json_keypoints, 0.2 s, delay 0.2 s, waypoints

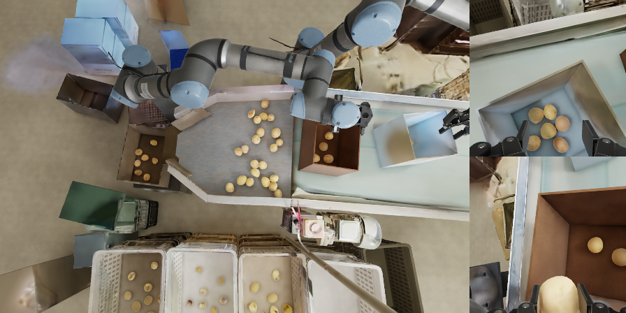R 369 400 760, -32 29 -90, 92 -15 -37, 41. L 503 809 778, 33 -26 -91, -44 -89 10, 58. Camera 687 -26 1725, -19 2 -98, 11 99 -1
{"right": {"points": [407.5, 364.9, 868.6, 341.5, 404.6, 771.6, 397.4, 395.6, 749.0]}, "left": {"points": [463.5, 840.9, 886.6, 486.2, 774.4, 781.8, 520.6, 843.9, 774.1]}}

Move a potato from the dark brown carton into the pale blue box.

{"right": {"points": [416.3, 370.2, 767.2, 369.2, 407.2, 662.7, 388.4, 404.2, 655.1]}, "left": {"points": [463.7, 840.3, 886.7, 486.3, 774.3, 781.6, 520.6, 843.8, 774.2]}}
